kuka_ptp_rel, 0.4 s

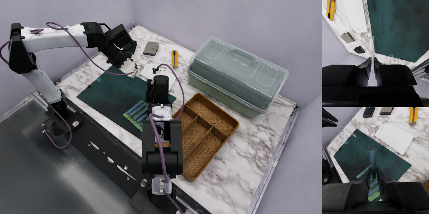R joints 38 95 49 18 -16 9, 317 14 118, 49 75 -45, 71 -64 -29, 17. L joints -29 90 79 -57 -7 65, 331 192 181, 38 -5 -92, -92 3 -38, 6. Camera -58 -349 831, 41 32 -85, 62 -79 0

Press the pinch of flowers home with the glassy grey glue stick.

R: PTP_REL {A1 4.11, A2 -2.35, A3 3.85, A4 -17.36, A5 11.77, A6 9.59}
R: GRIP(10.0)
L: PTP_REL {A1 6.62, A2 -6.07, A3 -12.56, A4 9.62, A5 8.89, A6 -9.28}
L: GRIP(0.0)
